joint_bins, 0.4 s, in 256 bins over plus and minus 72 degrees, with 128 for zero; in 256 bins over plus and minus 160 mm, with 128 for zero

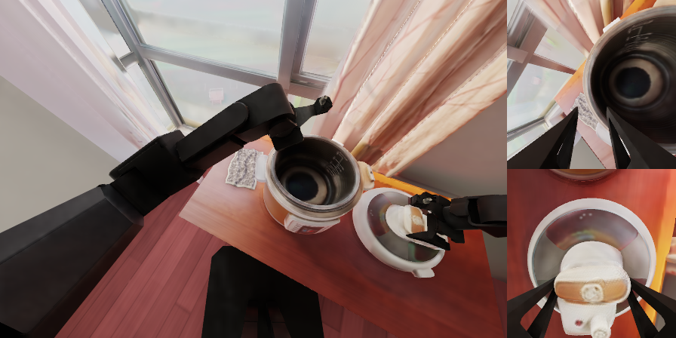R joints -71 84 124 -97 -38 25 13, 334 -443 112, 13 23 -97, 91 -41 2, 93. L joints 45 -11 -58 106 32 -7 -89, 519 -56 286, 41 -32 -86, -90 -32 -31, 42. Torso joints 35. Base. Camera 218 24 624, 50 3 -86, 2 -100 -2

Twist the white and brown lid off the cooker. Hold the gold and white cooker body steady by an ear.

149 124 111 133 129 127 126 208 157 134 97 107 153 163 127 108 128 128 128 128
